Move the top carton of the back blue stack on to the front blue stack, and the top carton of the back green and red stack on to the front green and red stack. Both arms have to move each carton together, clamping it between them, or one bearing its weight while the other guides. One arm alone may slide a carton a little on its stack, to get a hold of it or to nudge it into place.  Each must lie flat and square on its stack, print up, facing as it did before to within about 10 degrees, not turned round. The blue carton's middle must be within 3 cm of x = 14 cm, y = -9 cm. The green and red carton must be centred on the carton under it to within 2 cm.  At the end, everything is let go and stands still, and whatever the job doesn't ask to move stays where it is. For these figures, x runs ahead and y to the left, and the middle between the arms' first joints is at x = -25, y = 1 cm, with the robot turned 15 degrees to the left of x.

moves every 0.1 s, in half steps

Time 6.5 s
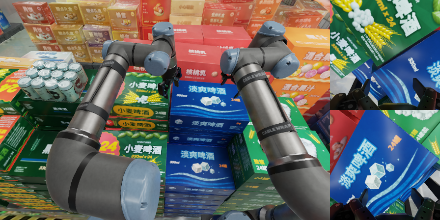C547 R583637402485598512552518417088 L516641403516598508558484580087

R497502524492518510500 L538500525490484492500
R496502525491518511500 L543500526490482492500
R496502525491518511500 L543500526489482491500
R494502527490520509500 L543500526489482491500
R496502528490520509500 L541500527491480490500
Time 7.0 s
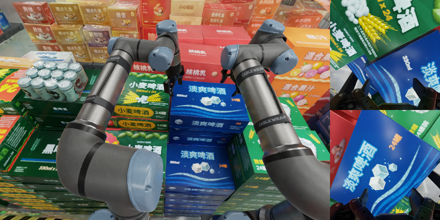C547 R583637406481598509543517411088 L521641407519598505550486586087

R496502528490520509500 L542500529491480490500
R497502530491520511500 L542500529491480490500
R497502527492518510500 L538500527490482492500
R497502527492520510500 L538500527490482492500
R497502527491520511500 L538500527489482491500
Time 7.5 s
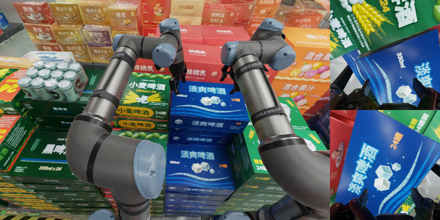C547 R582637410477597507533514407088 L527641411524597502540488591087

R496502528490522509500 L540502529489480491500
R497502530488522511500 L541502530489480491500
R499502525490518509500 L534502526492482491500
R497502527491518511500 L535500527492482491500
R497504527491520511500 L535500527491480490500
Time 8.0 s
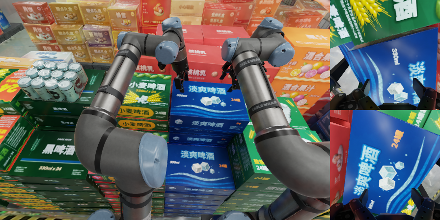C547 R582638414473596504522511403088 L533641415528596500531491595087

R497504530491522511500 L537500529489480491500
R497504530489522512500 L538502530488478489500
R497502524491518508500 L530502524490482492500
R499502525491518508500 L530502527490482492500
R497504527490520509500 L531502528489482491500
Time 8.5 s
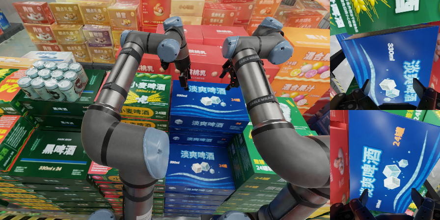C547 R581638418468595503512507401088 L538641419532595498520495598087

R497504530491522511500 L534502531489480491500
R498504531489522512500 L534502531489478488500
R498504534489524512500 L535502533489478488500
R498504534488524514500 L535502536489476488500
R497506535488526514500 L535502536488476489500
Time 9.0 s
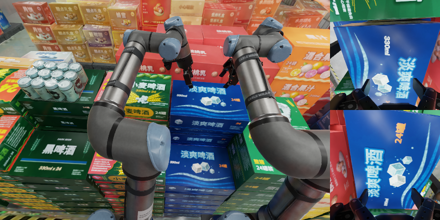C547 R581639422463593502500502400088 L543642424538593496509500600087

R497506532489524512500 L531500534488478489500
R498506534489524512500 L529500535488476489500
R497506535487526512500 L529502535486476488500
R498506537488526514500 L529502538486474488500
R498506534488524511500 L527502535488478489500
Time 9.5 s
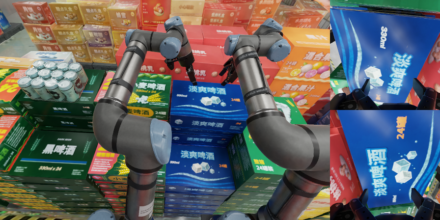C547 R580640427457590501487495401088 L547642429543590495497507600087

R498506534488524514500 L527502535488476489500
R500506535488524514500 L526502538488476489500
R498506537487526515500 L528504540486474488500
R498506531489522512500 L522502534489478488500
R500506533488524511500 L522502536489476488500
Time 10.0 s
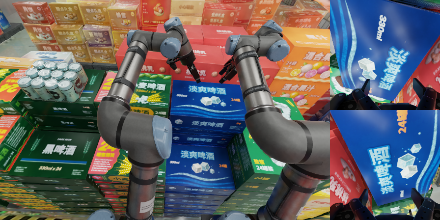C547 R580641432451587502475488404088 L551642434549587495485514598087

R500508535487526512500 L521502538489476488500
R500508538488528514500 L523504541486474488500
R500506533489522512500 L517502533488478489500
R500506535489524512500 L518504535488476489500
R500508535488526514500 L518502538486476488500
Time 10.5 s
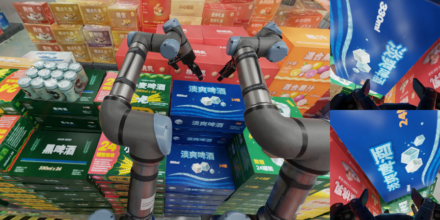C547 R580642437446584503464480409088 L554643439554584496474521594087

R501508540488528514500 L518504541486472488500
R501510543487528515500 L518504543488472487500
R501512543488528514500 L516506545488472487500
R499512541488526514500 L515506543488474487500
R501510534491520511500 L512506537489480491500
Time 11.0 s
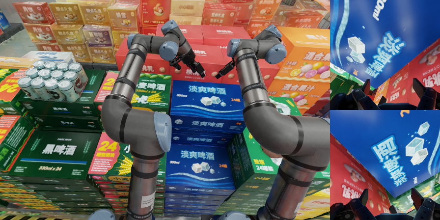C547 R579643443440580506453471416088 L557643445560580499463529588087

R501514528493514507500 L508514530492486494500
R502518523496508504500 L505518523496492496500
R502522517 L503522519
R502524514 L501524516
R501524513 L501526513
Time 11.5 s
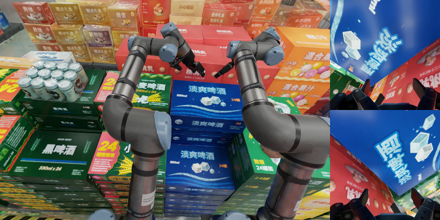C547 R580646446439579506450468419088 L557646448562579500460532586087

R501524510 L499524511
R501522510 L501522510
R501520510 L501520510
R501518507 L500518508
R501518507 L500516508
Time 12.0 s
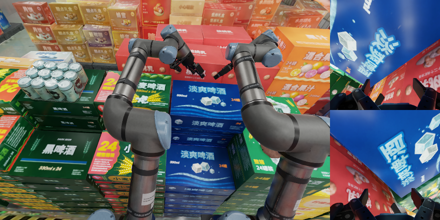C547 R580649447439579506450468419088 L557649450562579500459532586087

R501516507 L501516507
R500514506 L501514507
R500514506 L500514506
R500512506 L500512506
R500512506 L500512506
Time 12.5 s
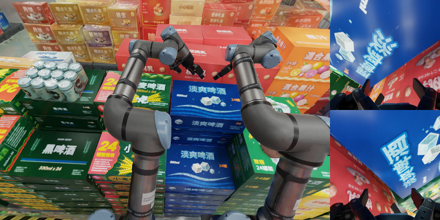C547 R580650448439579506450468419088 L557650450562579500459532586087

R501510504 L500512506
R501510504 L500510506
R501510504 L501510504
R501510504 L501510504
R501510504 L501510504
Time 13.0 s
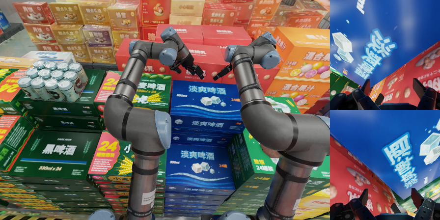C547 R580652449439579506450468419088 L557652451562579500459532586087

R501510504 L501510504
R501510504 L501510504
R501510504 L501510504
R501510504 L500510503
R500508503 L500508503
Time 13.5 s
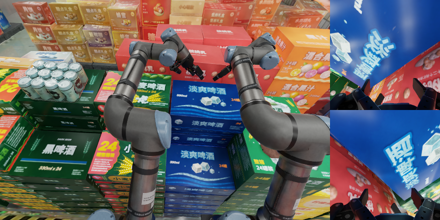C547 R580653449439579506450468419088 L557653451562579500459532586087

R500506503 L500506503
R500504503 L500504503
hold
hold
hold
hold
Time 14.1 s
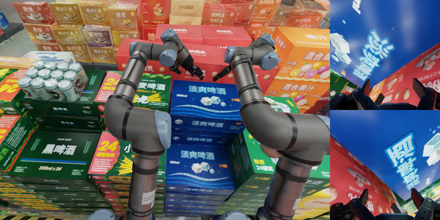C547 R580653449439579506450468419088 L557653452562579500459532586087

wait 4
R501502499 L500500500
R500504497 L500504500
R500506497 L500506500
R500508497 L500508500
R500508497 L500510497
R500506497 L500510497
R500506497 L500508497
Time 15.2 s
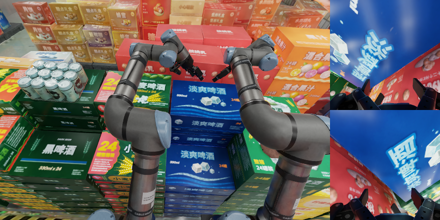C547 R580655450439579506450468419088 L558655452562579500459532586087

R500506497 L500508497
R500504497 L500504497
R500504497 L500504497
R500504497 L500504497
R500504497 L500504497
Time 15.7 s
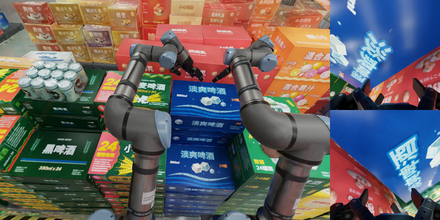C547 R580656450439579506450468419088 L558656452562579500459532586087

R500504497 L500504497
R500504497 L500504497
R500504497 L500504497
R500506497 L500504497
R500506497 L500504497
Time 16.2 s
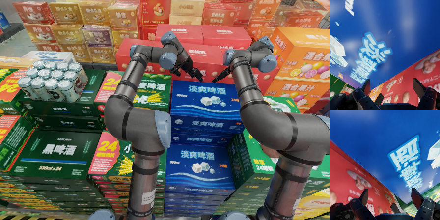C547 R580657449439579506450468419088 L557657452562579500459532586087

R500506497 L500504497
R500506497 L500504497
R500504497 L500506497
R500504497 L500506497
R500504497 L500506497
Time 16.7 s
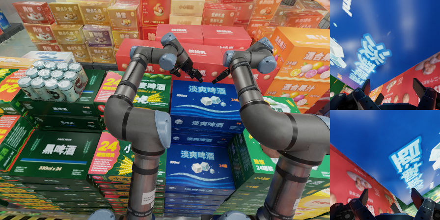C547 R580658449439579506450468419088 L557658452562579500459532586087

R500506497 L500504497
R500506497 L500504497
R500504497 L500504497
R500504497 L500504497
R500504497 L500504497
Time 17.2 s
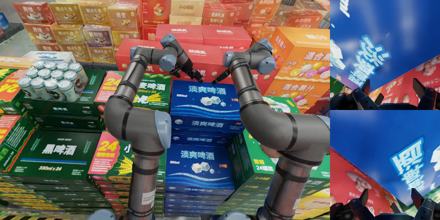C547 R580660449439579506450468419088 L557660452562579500459532586087

R500504497 L500504497
R500506497 L500504497
R500506497 L500504497
R500506497 L500504497
R500506497 L500504497
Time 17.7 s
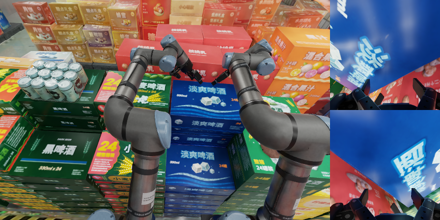C547 R580661449439579506450468419088 L557661452562579500459532586087

L500502497
L500504497
R500502497 L500504497
R500504497 L500504497
R500504497 L500504497
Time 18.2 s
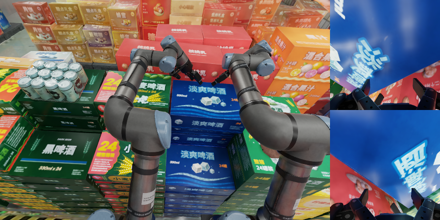C547 R580662449439579506450468419088 L557662452562579500459532586087

R500506500 L500504497
R500506500 L500504497
R500506500 L500504497
R500506500 L500504497
R500508500 L500504497
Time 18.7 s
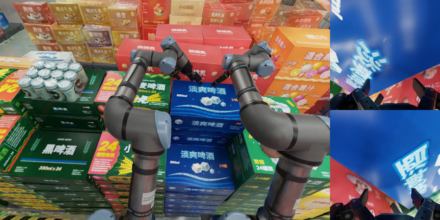C547 R580663449439579506450468419088 L557663452562579500459532586087

R500508500 L500504497
R500508500 L500504497
R500508500 L500504497
R500508500 L500504497
R500508500 L500504497
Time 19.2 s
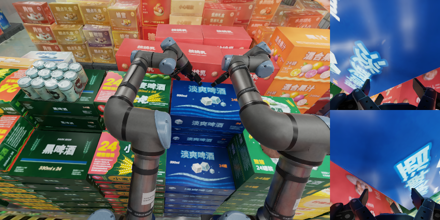C547 R580664449439579506450468419088 L557664452562579500459532586087

R500508500 L500504497
R500508500 L500504497
R500508500 L500504497
R500508500 L500504497
R500510500 L500504497
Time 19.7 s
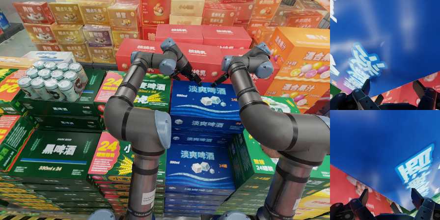C547 R580665449439579507450468419088 L557665452562579500459532586087

R500510500 L500504497
R500510500 L500504497
R500510500 L500506497
R500510500 L500508497
R500500500 L500500500
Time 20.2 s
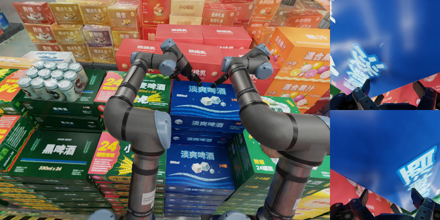C547 R580666449439579507450468419088 L557665452562578500460532586088

R500500500
L500498500
hold
hold
hold
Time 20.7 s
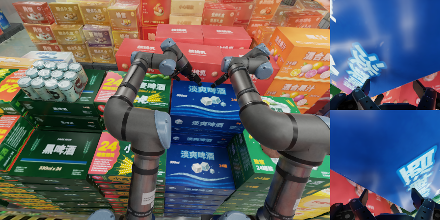C547 R580666449439579506450468419088 L558665452562578500460532586087

R502492496 L497492494
R500484492 L498486489
R501482489 L497482484
R499478484 L498478480
R499482484 L500484479
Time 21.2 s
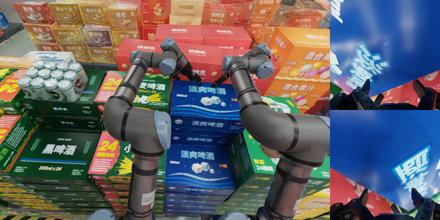C547 R580664448439579506450468419088 L557664451562579500459532586087

R499488482 L500490479
R498496480 L498494477
R498500477 L498496477
R497500476 L498498474
R497502476 L500498473
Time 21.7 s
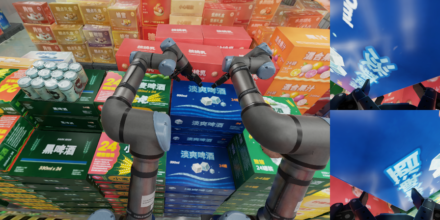C547 R579663445439579506450468419088 L557663447562579500460532586087

R497502473 L499498472
R496502471 L499498469
R496502469 L496500466
R493502466 L496500460
R495502462 L496500457
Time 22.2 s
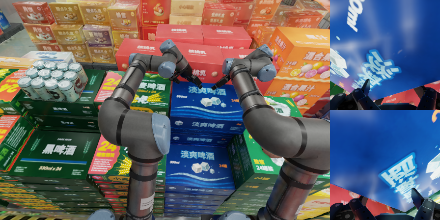C547 R579663441439579507450468419088 L556663444562579500459532586088

R493502460 L498500456
R492502459 L497500455
R492502459 L497500455
R492504464 L499502460
R490504466 L499502463
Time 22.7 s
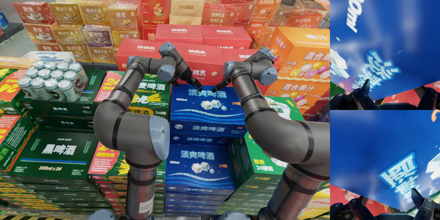C547 R578664436439579507450468419088 L556664438562579500459532586088

R490504468 L500502465
R490506468 L500502465
R491504473 L502502469
R493504474 L500500470
R493504474 L500500470
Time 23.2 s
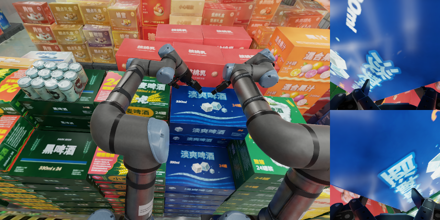C547 R577664432439579507450469419088 L555664434562579500459531586088

R493504474 L499498472
R494504476 L500498473
R495504477 L498498474
R497504479 L498498477
R498504480 L501500480
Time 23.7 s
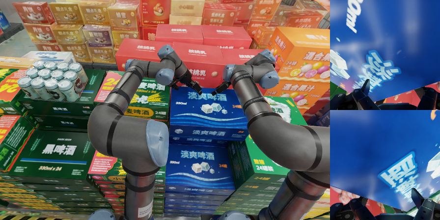C547 R577663430439579507450469419088 L555664431562579501459531586088

R497506479 L501500480
R497506479 L501502480
R495508480 L499504482
R495508483 L501502483
R494506484 L499502484
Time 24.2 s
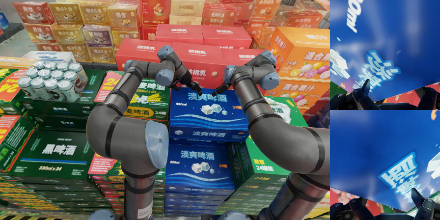C547 R577663429439579507450469419088 L554663430562579501459531586088

R495506483 L499502484
R495506483 L499502484
R495506483 L499502484
R497506484 L499502484
R497506484 L499502484
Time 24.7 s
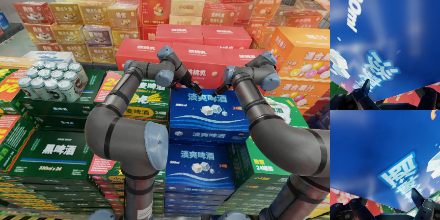C547 R576663427439579508450469419088 L554663428562579501459531586088

R497506484 L499502484
R497506484 L499502484
R498506483 L498502483
R498506483 L499502484
R498508486 L499504487
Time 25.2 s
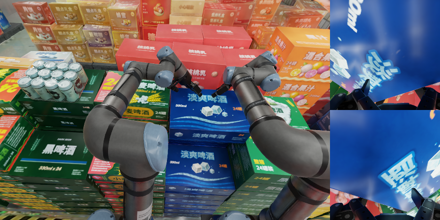C547 R576663426439579508450469419088 L554663427562579501459531586088

R498510489 L501504489
R499508490 L500504492
R498508491 L500504492
R500500500500500500500 L500500500500500500500
hold
R500500503 L500498503
R501498504
R501498504
R501500507
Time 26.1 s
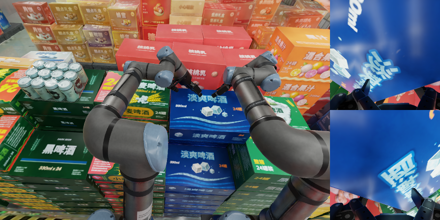C547 R576663426439579508450469419088 L554663427562579501459531586087

R500500506
R501502504
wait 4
R500496494506500500500 L500492494507500499500
R499490487513500499500 L499486490513500499500
R501484480520500498500 L499480484521500500500
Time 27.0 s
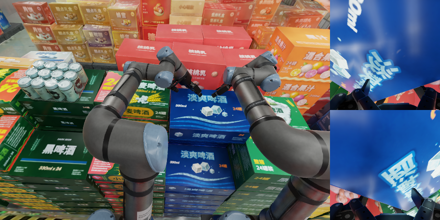C547 R576663426439579509450471418088 L554663427562578502460530587087

R498478474524500500500 L500474479524500500500
R500478470527500500500 L498474474527500500500
R499480469527500500500 L499476472528500499500
R500486473521500500500 L498484477521500500500
R500488473518500499500 L498486477520500498500
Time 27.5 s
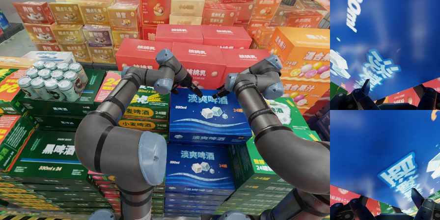C547 R576660423439577519450482415088 L554659424562577512460518590087

R501492475517500498500 L500488476518500499500
R500494476514500498500 L498490477516500499500
R501496475514502498500 L498490477516500499500
R501496475514502498500 L498490477516500499500
R500498476513502499500 L498492477516500499500
